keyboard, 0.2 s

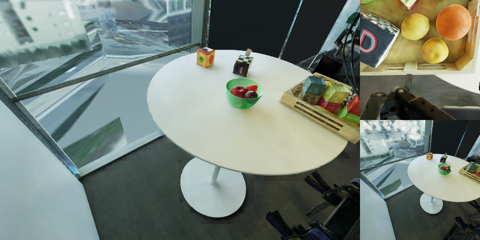R 693 343 683, -1 100 0, -56 -1 83, 88. Camera 511, 0 71 70, 100 1 0

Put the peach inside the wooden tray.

> r1
